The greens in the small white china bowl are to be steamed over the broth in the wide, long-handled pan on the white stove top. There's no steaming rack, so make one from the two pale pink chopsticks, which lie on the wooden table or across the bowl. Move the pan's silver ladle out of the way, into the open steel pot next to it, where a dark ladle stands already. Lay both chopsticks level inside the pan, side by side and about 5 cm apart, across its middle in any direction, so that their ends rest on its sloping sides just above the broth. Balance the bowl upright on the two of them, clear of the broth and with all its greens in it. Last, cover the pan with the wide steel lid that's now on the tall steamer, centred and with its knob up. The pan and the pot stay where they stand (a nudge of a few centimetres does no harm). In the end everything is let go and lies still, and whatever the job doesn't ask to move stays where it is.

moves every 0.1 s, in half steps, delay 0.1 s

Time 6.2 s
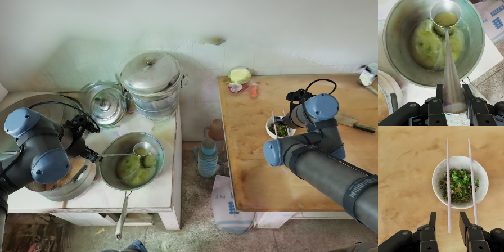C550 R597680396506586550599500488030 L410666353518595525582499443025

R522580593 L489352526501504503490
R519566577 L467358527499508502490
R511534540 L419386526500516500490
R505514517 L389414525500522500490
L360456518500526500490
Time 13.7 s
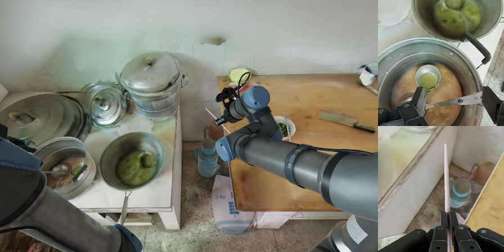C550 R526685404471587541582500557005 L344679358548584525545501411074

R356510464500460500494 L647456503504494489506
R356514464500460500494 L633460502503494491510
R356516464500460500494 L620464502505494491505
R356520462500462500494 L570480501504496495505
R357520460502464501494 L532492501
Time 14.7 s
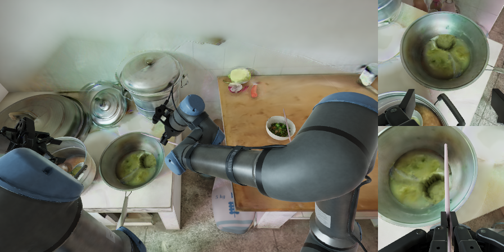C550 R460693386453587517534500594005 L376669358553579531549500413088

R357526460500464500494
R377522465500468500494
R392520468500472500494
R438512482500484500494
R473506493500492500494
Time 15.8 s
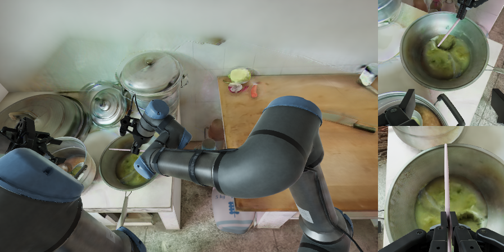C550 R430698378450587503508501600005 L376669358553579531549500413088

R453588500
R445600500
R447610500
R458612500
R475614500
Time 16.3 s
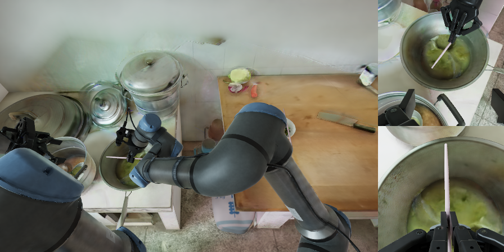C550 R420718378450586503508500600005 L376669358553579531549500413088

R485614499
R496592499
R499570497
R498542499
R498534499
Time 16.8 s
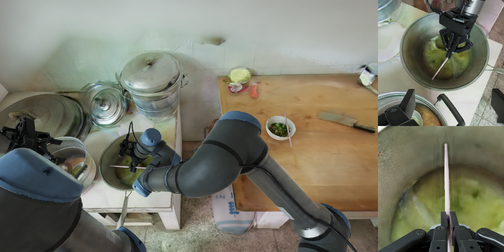C550 R418739378450586503508500600005 L376669358553579531549500413088

R498516499
R501508498
hold
hold
R498500499500500500514
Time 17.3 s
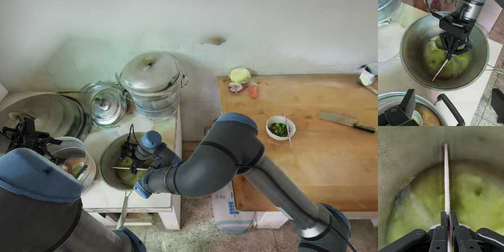C550 R418742378450587503508500600005 L376669358553579531549500413088

R500500500500500500513
R501498498500500500513
R503496499
R504464499
R504432499
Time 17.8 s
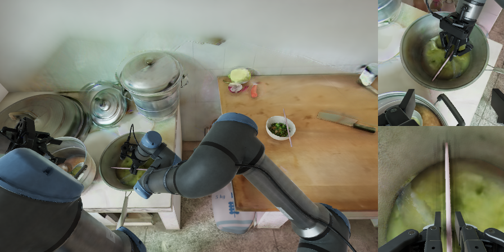C550 R418742378450587503508501600019 L376669358553579531549500413088

R513388500
R518368502
R547362510502508501500
R573374515502514501500
R610408524500522500500
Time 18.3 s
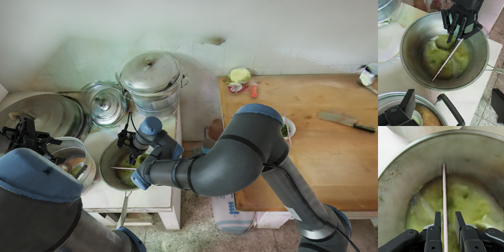C550 R424717378450587505510500600019 L376669358553579531549500413088

R627432530500524500500
R640454535500528500500
R640454535500528500500
R639456532500528500500
R641456533500526500500
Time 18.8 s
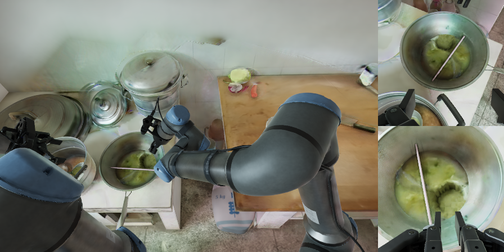C550 R453703385453587514530500595019 L376669358553579531549500413088

R641456533502526501500
R640456535501528503500
R641458533502528501500
R641458533500528500500
R644460532500530500500
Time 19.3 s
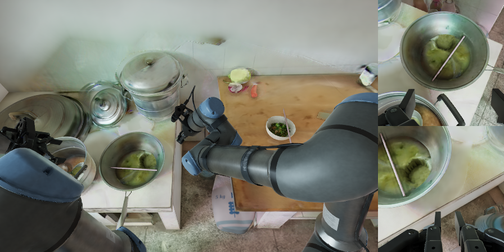C550 R485694392456587525549500587019 L376669358553579531549500413088

R644460532499532502500
R644462530500534500500
R643462527500536500500
R646464526500540500500
R646466524500542500500
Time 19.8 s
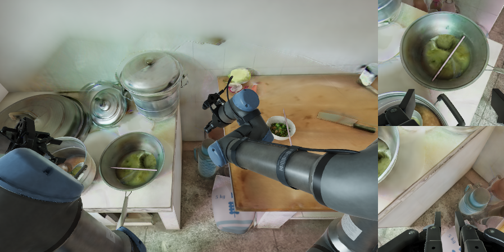C550 R518686399464587535571500571019 L376669358553579531549500413088

R646468524500546500500
R647470522500550500500
R650472521500554500506
R650474519500556500506
R650476519500558500508
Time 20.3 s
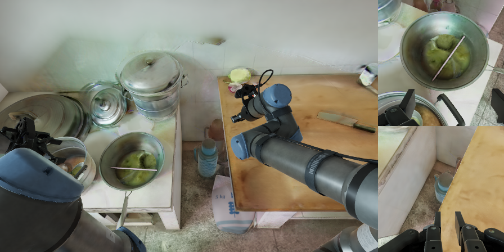C550 R552679405480587546592500539022 L376669358553579531549500413088

R649478517500558500500
R651488517500554500500
R651500517500548500500
R646526518500538500500
R640546518500528500500
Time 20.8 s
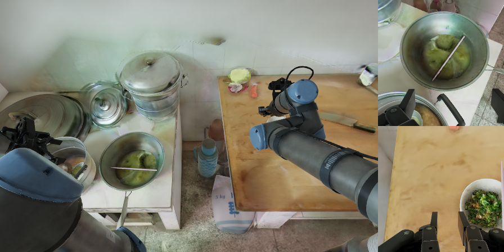C550 R586677409501587550600500498027 L376669358553579531549500413088

R628570516500516500500
R621582513500506500500
R598578511
R580566507
R541536504
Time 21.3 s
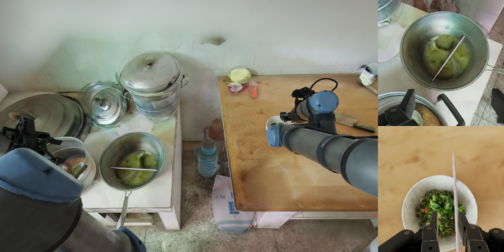C550 R613692412506587550599500488027 L376669358553579531549500413088

R518514502
hold
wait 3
R504512518500500500495
R506524538500500500495
R505538540500500500492
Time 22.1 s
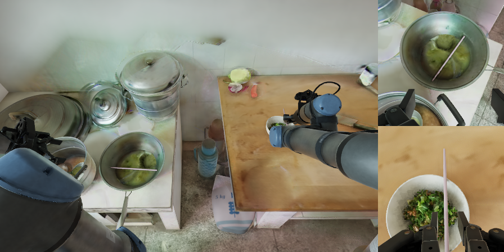C550 R617697414506587550599500488024 L376669358553579531549500413088

R503542529
R502538511
R502528505
R501514498
R501506498
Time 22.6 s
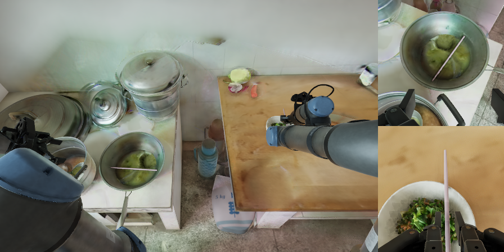C550 R617704419506587550599500488018 L376669358553579531549500413088

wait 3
R500506500
R500510500
R500518500
R501520498
R500516500500500500481
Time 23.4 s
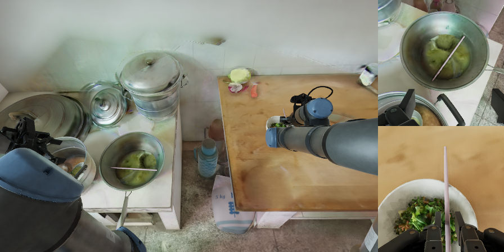C550 R617707419506587550599500488018 L376669358553579531549500413088

R500506500500500500481
R500502500500500500483
R500500500500500500494
R500500500500500500494
R500500500500500500494
R494470500
R488442498
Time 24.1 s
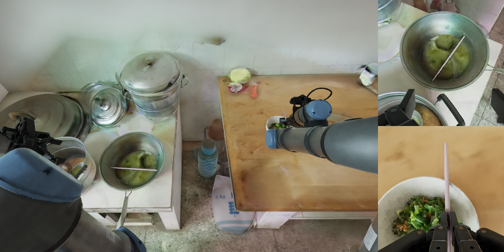C550 R617708419506587549599500488006 L376669358553579531549500413088

R473404497502498501494
R463392496502496501494
R426404489502484501494
R396426482500476500494
R366462476500466500494
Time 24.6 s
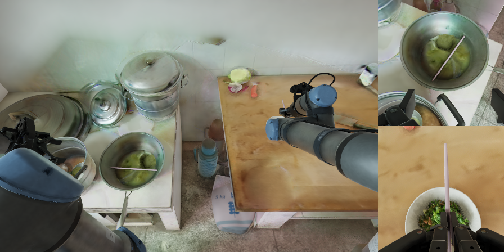C550 R608689417503587550600500493006 L376669358553579531549500413088

R361480474500464500494
R352496473500460500494
R352494473500460500494
R352494473500460500494
R353494471500460500494
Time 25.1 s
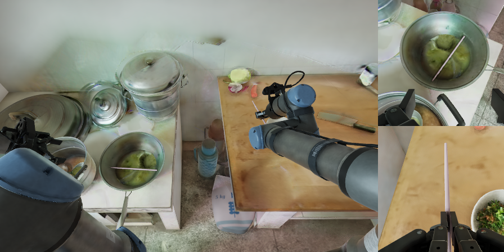C550 R575685411488587548597500523006 L376669358553579531549500413088

R353496471500460500494
R355496472500460500494
R354498474502462501494
R354500474502462501494
R352504475500462500494
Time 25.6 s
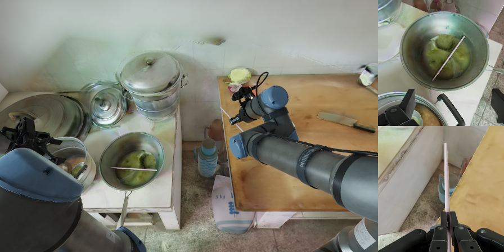C550 R542684405474587543585500552006 L376669358553579531549500413088

R352506475500462500494
R354510476500462500494
R354514476500464500494
R355516478500464500494
R355518478500464500494
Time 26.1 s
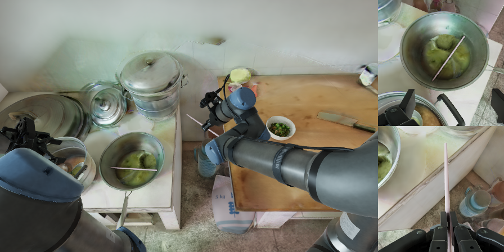C550 R509686400462586533566500575006 L376669358553579531549500413088

R354520480500464500494
R352522480501464498494
R354524480501466498494
R355524478500466500494
R355524478500466500494
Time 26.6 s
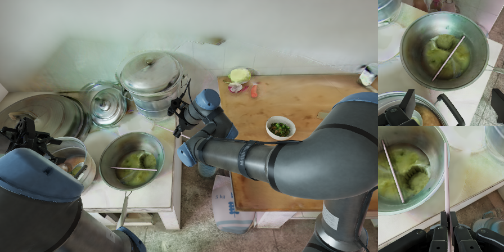C550 R475691395455587522543500590006 L376669358553579531549500413088

R355524478500464500494
R355524478500464500494
R357524479498466499494
R373522481498470499494
R389520484500474500494
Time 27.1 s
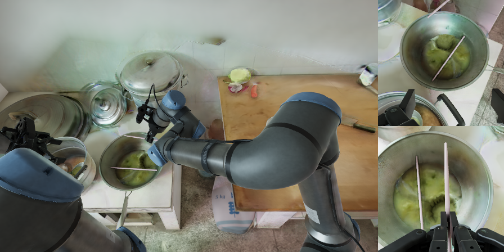C550 R442696391451587508517500599006 L376669358553579531549500413088

R436512490500484500494
R472506494500494500494
hold
hold
hold
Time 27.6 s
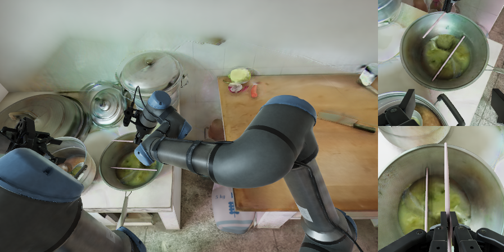C550 R431698389450586504508500600006 L376669358553579531549500413088

hold
R485526499
R472554501
R453588500
R448600503
R451612502
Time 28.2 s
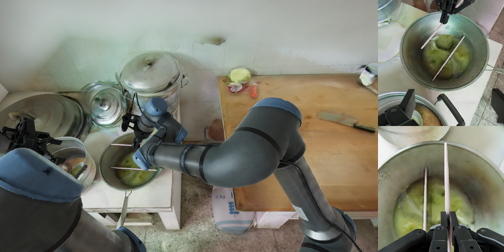C550 R426708390450586504508500600006 L376669358553579531549500413088

R459612502
R475612500
R485610501
R496590501
R497570501
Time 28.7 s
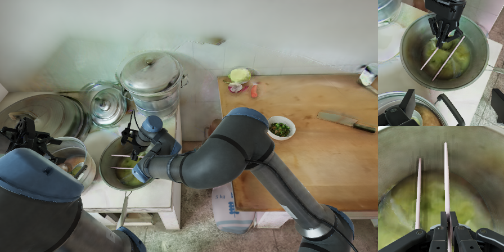C550 R419734390450586504508500600006 L376669358553579531549500413088

R500544500
R498534499
R498516499
R498508499
hold
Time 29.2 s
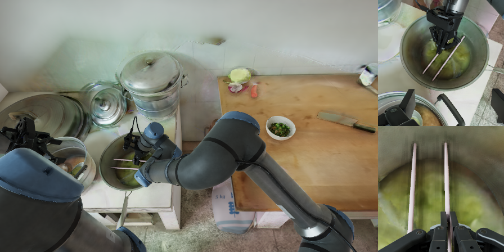C550 R419742390450587504508500600006 L376669358553579531549500413088

hold
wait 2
R500500500500500500514
R502498501500500500513
R502496501500500500513
R503496499
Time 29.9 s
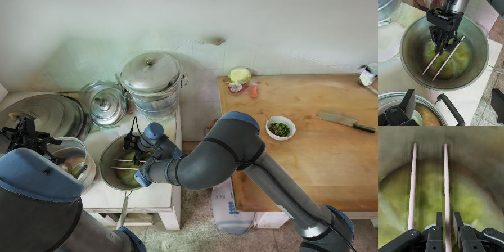C550 R419743390450587504508500600017 L376669358553579531549500413088

R504462499
R508430501
R515382501
R523362502
R554358504
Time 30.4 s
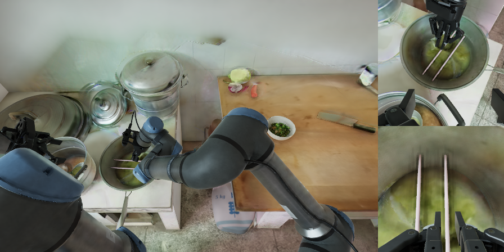C550 R421729389450587504508500600019 L376669358553579531549500413088

R580374509
R618408514
R632430517
R646450518
R645450517
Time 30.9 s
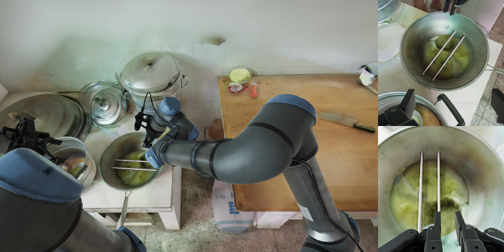C550 R443707392450587504508500600019 L376669358553579531549500413088

R647452516
R647452516
R647452516
R647454516
R647454516501498498500
